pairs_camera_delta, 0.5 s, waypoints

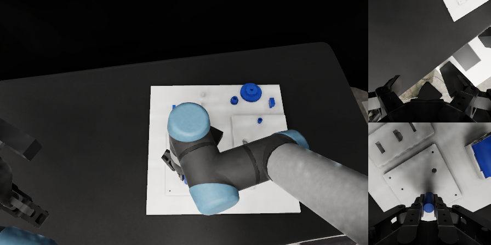R 8 135 896, 0 48 88, 87 43 -23, 15. L -270 135 591, 2 47 88, 86 44 -25, 85. Camera 900, 0 -48 -88

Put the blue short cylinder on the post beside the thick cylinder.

R: position x=+0 y=+3 z=+4 rotation rx=-0.2 ry=+0.1 rz=+0.1 grip=-14
